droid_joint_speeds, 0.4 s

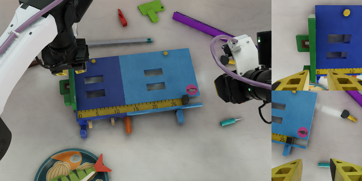R joints 8 76 66 -50 -7 -11, 324 -247 178, 47 18 -87, 34 -94 -1, 34. L joints -25 125 121 -86 2 -33, 380 118 133, -1 -2 -100, 12 -99 2, 22. Camera 3 2 859, 40 -5 -91, -3 -100 4

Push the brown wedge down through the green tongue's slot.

[0.00, 0.00, 0.00, 0.00, 0.00, 0.00, 0.63, 0.00, 0.00, 0.00, 0.00, 0.00, 0.00, 0.76]
